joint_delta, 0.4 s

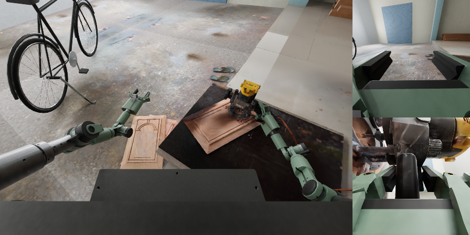R joints 111 -85 -36 -34 -63 -52 -44, 768 -524 137, 99 12 2, -2 -2 100, 44. L joints 34 97 -137 10 38 -44 4, 890 230 165, 94 -34 0, -34 -94 0, 75. Torso joints 10. Base. Camera 106 1 868, 62 0 -79, 0 -100 0

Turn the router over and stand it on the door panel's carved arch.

R508519499534501475510456 B500500499
